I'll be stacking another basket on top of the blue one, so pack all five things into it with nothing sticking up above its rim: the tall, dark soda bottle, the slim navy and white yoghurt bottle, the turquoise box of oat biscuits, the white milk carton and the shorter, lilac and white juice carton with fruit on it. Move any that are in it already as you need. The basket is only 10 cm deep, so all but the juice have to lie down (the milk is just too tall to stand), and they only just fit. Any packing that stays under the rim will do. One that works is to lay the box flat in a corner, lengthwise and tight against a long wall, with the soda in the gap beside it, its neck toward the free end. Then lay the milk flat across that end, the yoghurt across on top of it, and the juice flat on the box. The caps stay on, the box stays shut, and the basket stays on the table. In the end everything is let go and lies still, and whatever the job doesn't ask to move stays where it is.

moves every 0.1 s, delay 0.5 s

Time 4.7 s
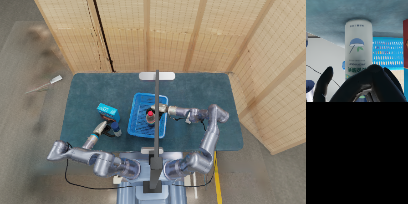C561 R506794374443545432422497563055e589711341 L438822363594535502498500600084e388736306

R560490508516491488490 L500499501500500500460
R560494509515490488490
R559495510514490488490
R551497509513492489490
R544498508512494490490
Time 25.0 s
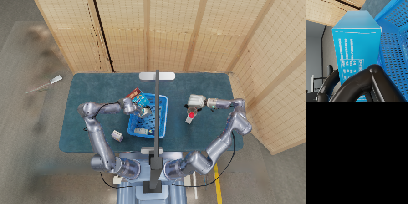C561 R571776384494595469404503529055e601693322 L483788394446545571546587481045e433693340

L494545498494509509490
L495537499496505505490
L497528501498502502490
L499513503
L500503502
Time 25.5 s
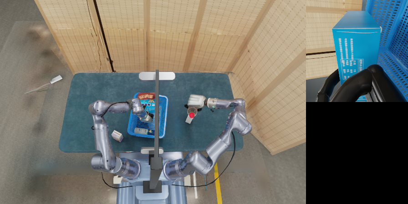C561 R571776384494595469404503529055e601693322 L493800393482534592505594467045e440702347

L501499502
L500499502
L500499502
L500499502
hold
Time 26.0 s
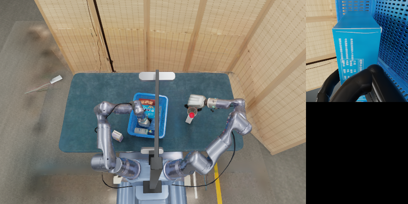C561 R571776384494595469404503529055e601693322 L491814392485538591496592461045e444713351

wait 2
L499508501503501500490
L498516501506502500490
L497522498506503501490
L499522499506503500490
L499517500505503500490
L498513499503502500490
L499507499
L499503499
hold
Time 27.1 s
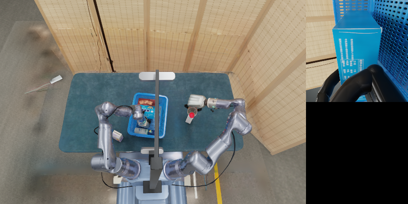C561 R571776384494595469404503529055e601693322 L490819393486531594496595468045e445714351

hold
hold
hold
L499499500496500501540
L500496501492500502540
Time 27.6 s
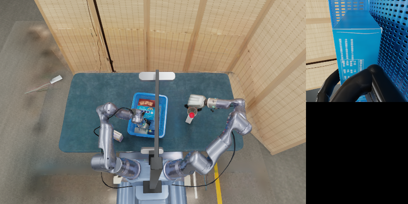C561 R571776384494595469404503529055e601693322 L490824393488527596496596473045e447718352

L499497500489498501533
L499499500488497501513
L498505496487497502506
L499509492487498502500
L498508487488498501500
L498505485489498501500
R493501506503499500490 L498493487493498501500
R487502511506499501490 L498480491497498500500
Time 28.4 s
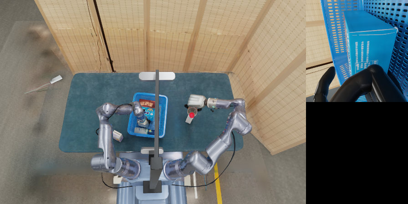C561 R571776384494595469404503529055e601693322 L490823394489540591492591459080e445719352

R473506513510499504490 L491471489494494498514
R465510511513499505490 L484469484490489498514
R454516508513501504490 L475472479485483496508
R448519509514502502490 L472476476481480494500
R444520507512501499490 L467479477480478492500
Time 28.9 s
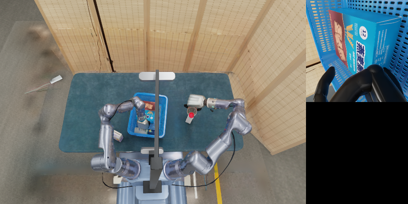C561 R570777385494596472404502528055e601693322 L489823389485554583492583444081e445722352

R445521507510500496490 L468480478480478490500
R444522507508497493490 L465486477481478488500
R443524506506495491490 L465490477482477487500
R446531505503493488490 L464496475483477485500
R450537502500492488490 L465499475485478483500
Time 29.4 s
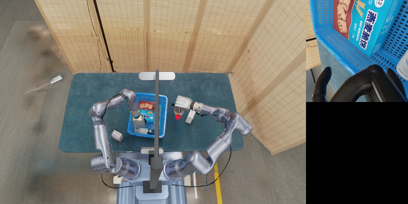C561 R548783391492600499404492526055e603698324 L478809380471573562515567427092e433715349

R467541501498494490490 L464505473487478484500
R479542500496497493490 L465509473488477483500
R491535501498499496490 L468513475491480485500
R495526500 L472516477493483488500
R498512501 L483517484495488492500
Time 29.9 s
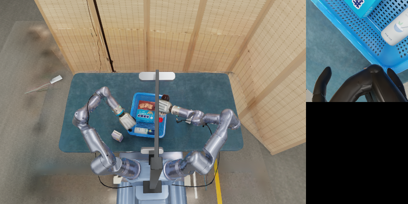C561 R522797396510598515402508517055e599712335 L460804368475594523558533426093e412720340

R499503501 L489518490497492495500
R498499501 L497510495498496497500
R498499501 L500503497
L502499499
hold
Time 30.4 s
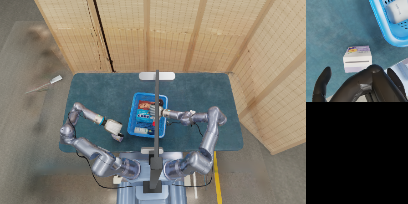C561 R515814396518598512402517513055e589723344 L444810356495600502585505448093e396731324

hold
hold
hold
hold
R500508501500499499490
R500517501501499498490
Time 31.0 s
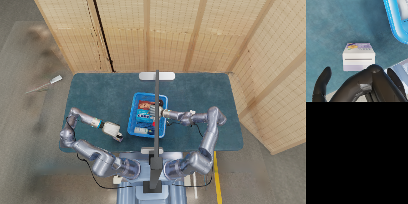C561 R515814396518598513402517513055e589724344 L442814355499600500588501453093e395735322

R502521500
R502521499
R502517499
R501513499
R497507499499499500525
R494504498499499500525
R496502498500499499519
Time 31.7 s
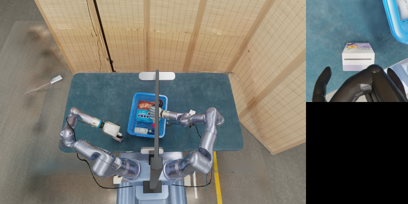C561 R514819397519597515402518512055e588728345 L442813355499600500588501453093e395735322

R499502498499500500505
R499502497
R500501498
R500502497
R500502497
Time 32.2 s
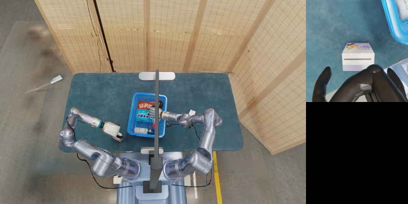C561 R514824398520597515402518511066e587732345 L442813354499600500588501453093e395735322

R500501498
R500501498
hold
hold
hold
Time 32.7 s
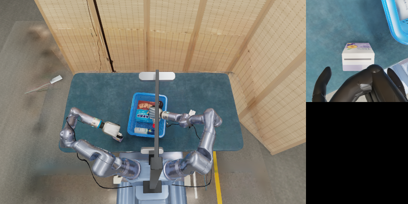C561 R514824398519597515402518511067e587732345 L442813354499600500588501453093e395735322

hold
R499490499500502501500 L501513500
R498480497499503502500 L501525499500500499500
R507473495495509507527 L500531499
R519472495493513509527 L500529499
R533479496490519513513 L500517499500500500460
R540485496488523516500 L498506499500500500460
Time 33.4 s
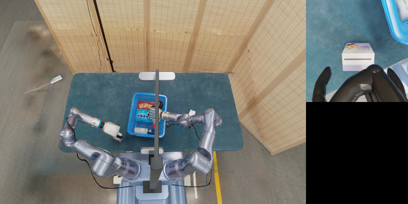C561 R514824397520597514402518511067e588731345 L442814355499600500588501453093e395736322

R545491496488524517500 L498501500501500500460
R544491496489524518500 L499501500500501500460
R544493496489523518500 L499501500500500500460
R543493497489523518500 L499501500500500501460
R544496497490523517500
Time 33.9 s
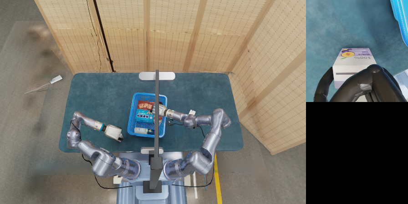C561 R519812394506600501404506527090e595724341 L443826354500600500588500452075e399745324

R544497497490524518500
R544500496490524519500
R544501496491523519500
R545504496493522519500
R546504497494522520500
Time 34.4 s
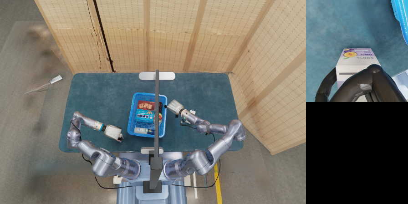C561 R541807391464592483430486569090e613726323 L443826354500600500588500452061e399746324

R545506496495522521500
R545507496497522520500
R544512494498521521500
R543515493498521522500
R540522490498520522500
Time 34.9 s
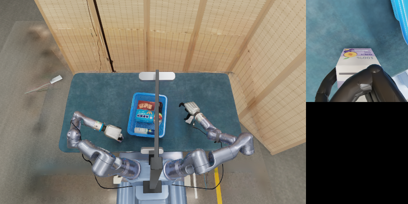C561 R562806390426567492472481594091e621730307 L443826354500600500588500452061e399746324

R537526489498519522500
R529530488497516519500
R522529488498514517500
R511524492498510512500
R503522495498507508500
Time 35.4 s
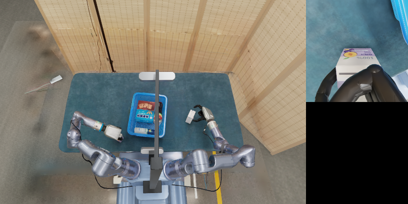C561 R582809389408534519514484598091e623738295 L443826354500600500588500452061e399746324

R500511499499503505500
R501506498
R502502499
R501502499
R501502499
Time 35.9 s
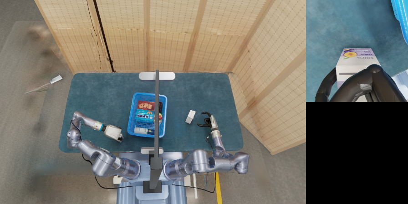C561 R595822385411502545545498589091e619752290 L443826354500600500588500452061e399746324

R501502499
hold
hold
hold
L500489502
L499477503
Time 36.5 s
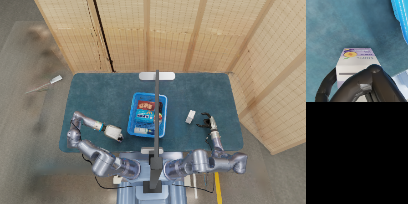C561 R595824384412499547547500588091e618754290 L443826354500600500588500452061e399745324

L503458508501497501490
L507448512500495503490
L514440519500492505490
L520438522500490508490
L539448525502490504490
L553461524502491501490
L564481521501492497490
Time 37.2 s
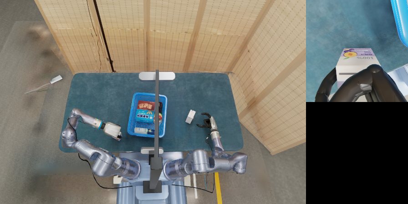C561 R595824384412500547547500588091e618754290 L442816356495600498589503455061e395736322

L569495521502493494490
L565514518502493492490
L559526519504492491490
L540537514503493493490
L525542509502496495490
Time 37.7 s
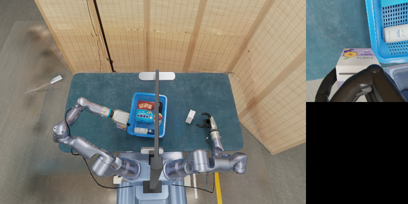C561 R595824384412500547547500588091e618754290 L458793368486599495596512474061e395717322

L511536504501497497490
L506526501
L504511499
L503501498
L503497498
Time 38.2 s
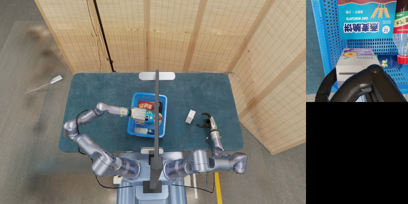C561 R595824384412500547547500588091e618754290 L484805378497600500599503487061e400730330

L503497498
L504497498
L504497498
L503497499
L502498499
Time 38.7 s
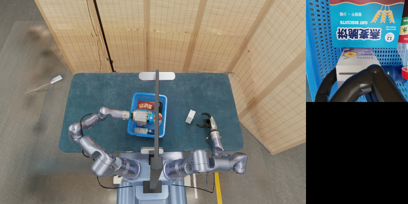C561 R595824384412500547547500588091e618754290 L486815380498600501599502490061e402740331

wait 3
L501507499500501499490
L501515498
L500519498500501500490
L499518499
L499515499
L498512500
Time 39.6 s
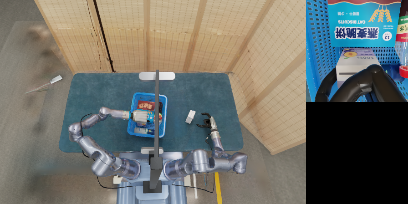C561 R595824384412500547547500588091e618754290 L487815379500600501599500489061e402740331

L499506500499500500538
L498502500499500500538
L499501500500500500525
L499502500500500501506
L498502500
